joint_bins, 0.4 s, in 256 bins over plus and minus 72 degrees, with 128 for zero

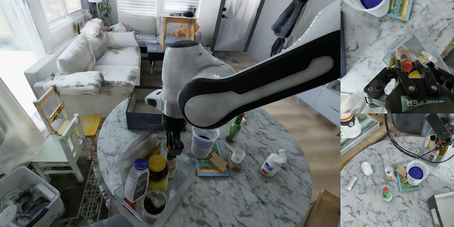R joints 2 22 18 -107 -8 128 -39, 592 210 168, -2 1 -100, -89 46 3, 44. Camera 339 478 607, 57 -55 -61, -65 -75 8

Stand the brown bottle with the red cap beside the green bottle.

128 128 128 129 128 127 128 11
